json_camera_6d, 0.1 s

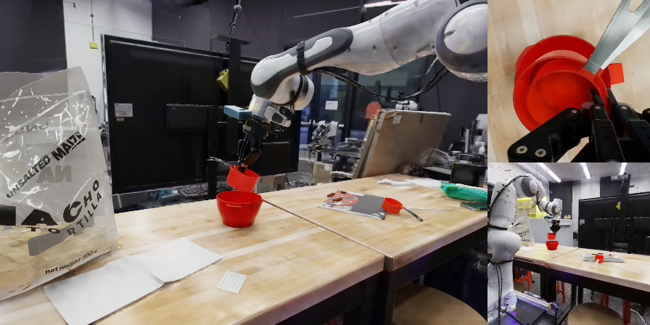R -10 23 870, -35 92 17, -35 -30 89, 8. Camera 330, 4 -98 -17
{"arm": {"position": [-0.010, 0.023, 0.870], "rotation": [-0.868, -0.252, -0.429, -0.351, -0.300, 0.887], "gripper": 0.008}}

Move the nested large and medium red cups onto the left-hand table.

{"arm": {"position": [-0.009, 0.022, 0.869], "rotation": [-0.862, -0.249, -0.441, -0.364, -0.301, 0.882], "gripper": 0.000}}
